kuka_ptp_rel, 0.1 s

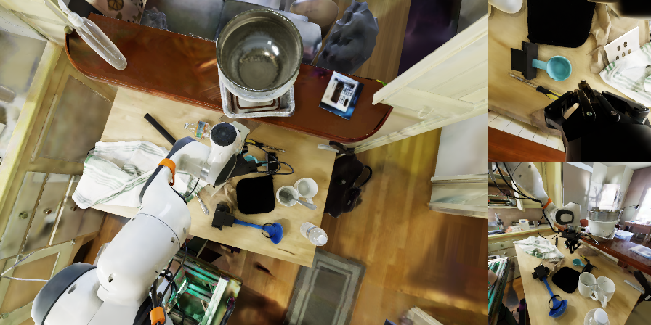R joints -1 19 -3 -118 -2 137 -41, 586 -39 80, -1 -3 -100, -62 78 -2, 14. Camera 486 -137 989, 10 5 -99, 42 -91 0

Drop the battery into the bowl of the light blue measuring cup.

PTP_REL {A1 -1.02, A2 0.80, A3 -0.44, A4 0.63, A5 0.03, A6 0.26, A7 -0.59}
GRIP(0.3)
